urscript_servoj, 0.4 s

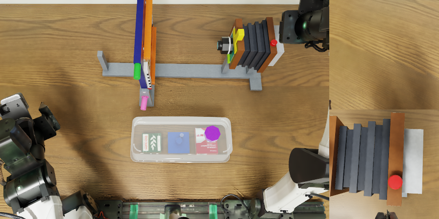R joints -3 104 129 -83 -3 -4, 412 -264 342, 52 2 -85, 2 -100 -1, 0. L joints 27 38 37 -28 3 2, 244 370 226, 79 37 -50, 42 -91 -1, 70. Camera 22 31 890, 33 -1 -94, 0 -100 1
servoj([-0.0457, 1.8177, 2.2591, -1.4516, -0.0444, -0.0740]) # right
rq_move(255) # right
servoj([0.4726, 0.6605, 0.6380, -0.4850, 0.0469, 0.0272]) # left
rq_move(68) # left

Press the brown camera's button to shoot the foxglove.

servoj([-0.0456, 1.8181, 2.2303, -1.4462, -0.0186, -0.0622]) # right
rq_move(67) # left
